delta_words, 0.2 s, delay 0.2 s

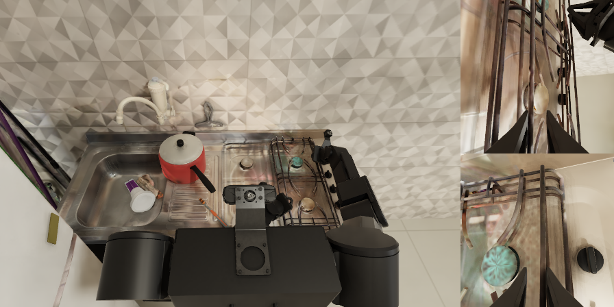R 378 900 844, -19 75 63, 97 25 0, 19. L 223 893 597, 65 47 60, 57 -82 3, 18. Camera 1092, 0 72 69, 100 0 0

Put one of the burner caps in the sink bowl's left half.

R right 13 up 47 near 38 tipaway 4 tipright 2 open 1 L left 34 up 20 away 1 tipaway 3 cw 2 tipleft 5 open 2
